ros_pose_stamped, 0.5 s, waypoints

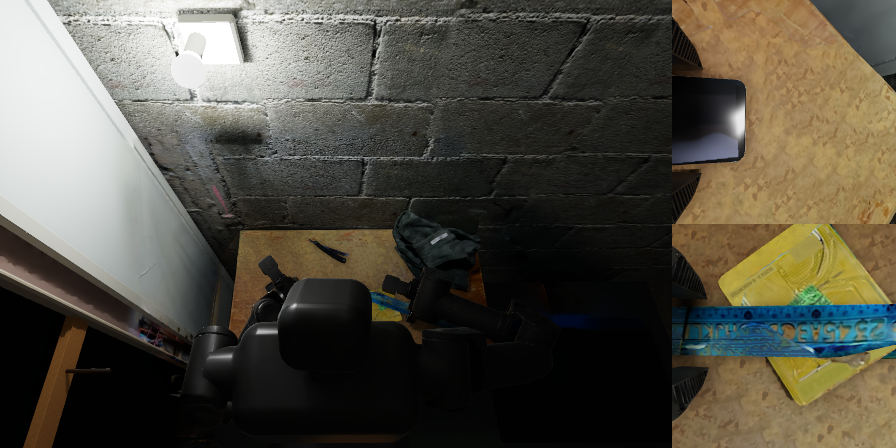R 267 -274 7, 1 2 -100, 93 -36 0, 56. L 341 179 5, 33 26 -91, 63 -78 0, 81. Camera -111 -20 1317, 48 0 -88, -1 -100 -1
right_pose: {position: {x: 0.2670, y: -0.2738, z: 0.0068}, orientation: {x: -0.824, y: -0.566, z: -0.011, w: 0.006}}
right_gripper: {position: 0.0564}
left_pose: {position: {x: 0.3408, y: 0.1791, z: 0.0047}, orientation: {x: -0.921, y: -0.324, z: -0.202, w: 0.072}}
left_gripper: {position: 0.0814}

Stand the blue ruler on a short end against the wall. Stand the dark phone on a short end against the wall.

right_pose: {position: {x: 0.2670, y: -0.2735, z: 0.0085}, orientation: {x: -0.824, y: -0.567, z: -0.011, w: 0.006}}
right_gripper: {position: 0.0149}
left_pose: {position: {x: 0.3410, y: 0.1794, z: 0.0051}, orientation: {x: -0.921, y: -0.325, z: -0.201, w: 0.071}}
left_gripper: {position: 0.0412}
